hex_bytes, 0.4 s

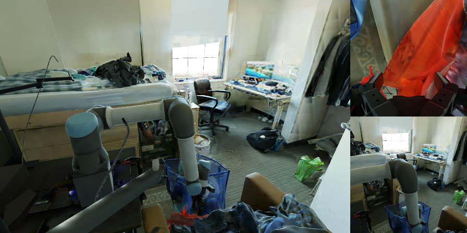R 128 918 691, -20 86 -46, 25 -41 -88, 85. Camera 1434, 0 39 92, 100 0 0

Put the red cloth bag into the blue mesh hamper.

7FF8028AC80080080000B
